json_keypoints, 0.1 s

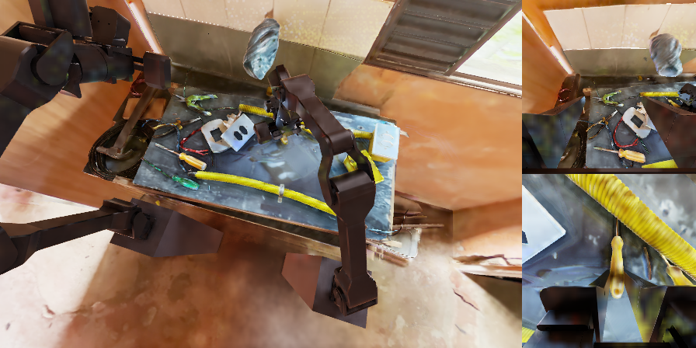R 403 -24 17, 8 6 -100, 60 -80 0, 16. L 350 302 273, 76 1 -66, 0 -100 -1, 86. Camera 37 -59 645, 32 10 -94, 28 -96 0
{"right": {"points": [393.3, -31.0, 136.2, 392.4, -9.9, 16.8, 413.6, -38.6, 16.9]}, "left": {"points": [259.7, 301.4, 351.5, 350.4, 249.5, 272.2, 350.3, 355.5, 273.5]}}

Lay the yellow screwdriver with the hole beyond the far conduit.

{"right": {"points": [375.5, -43.5, 135.0, 379.1, -28.7, 15.6, 391.1, -44.8, 15.6]}, "left": {"points": [259.5, 301.5, 351.4, 350.4, 249.5, 272.3, 350.2, 355.4, 273.5]}}
